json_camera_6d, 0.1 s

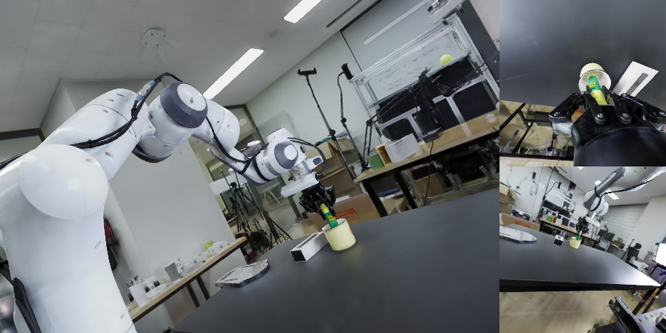R 277 169 1011, 55 83 8, -71 41 57, 30. Camera 333, -44 -90 7
{"arm": {"position": [0.277, 0.169, 1.011], "rotation": [-0.438, 0.367, -0.821, -0.713, 0.414, 0.566], "gripper": 0.030}}

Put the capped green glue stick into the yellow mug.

{"arm": {"position": [0.288, 0.190, 1.015], "rotation": [-0.427, 0.388, -0.816, -0.721, 0.398, 0.567], "gripper": 0.000}}
